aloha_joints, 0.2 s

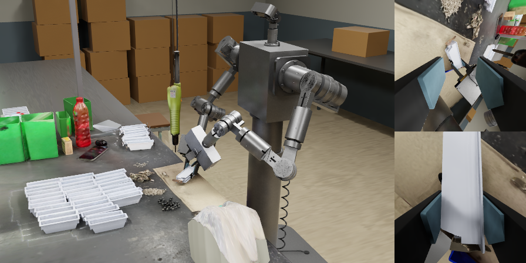R joints 133 -96 4 87 20 -75 -134, 360 -13 35, 38 33 -87, 70 -72 3, 38. L joints -116 -74 136 -113 -51 73 -81, 404 133 159, 12 -72 -68, 34 -61 71, 39. Camera 942 1678 871, -32 -88 -34, -94 34 0
[-2.021, -1.290, 2.369, -1.979, -0.892, 1.281, -1.419, 0.47, 2.325, -1.681, 0.076, 1.520, 0.352, -1.318, -2.333, 0.47]

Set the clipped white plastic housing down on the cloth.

[-2.016, -1.293, 2.378, -1.983, -0.884, 1.284, -1.422, 0.48, 2.323, -1.681, 0.077, 1.513, 0.354, -1.313, -2.331, 0.39]
